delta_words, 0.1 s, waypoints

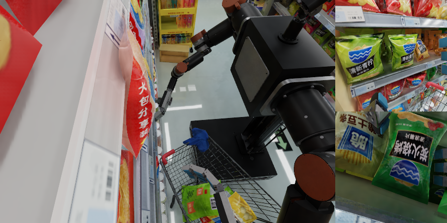R -134 979 721, -96 6 29, 29 24 93, 126, tips -101 -39 148, -153 -186 136, -126 -206 133, -96 -223 131. L 89 720 68, -92 38 -9, -23 -33 92, 144, tips -104 36 147, -157 205 127, -127 222 126, -94 234 127. Camera 583, 0 83 57, 100 0 0

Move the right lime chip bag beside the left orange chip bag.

R right 3 away 3 tipaway 0 open 6i499498499m499498499r499498499 L open 1t500500500m500500500r500501500
